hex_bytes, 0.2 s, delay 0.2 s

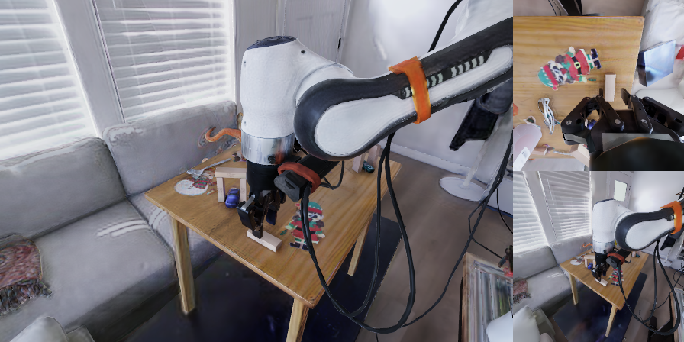R 20 388 409, 0 100 1, -61 1 -79, 46. Camera 433, 0 53 85, 100 -1 0

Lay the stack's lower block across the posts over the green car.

8047FD84980080080078E
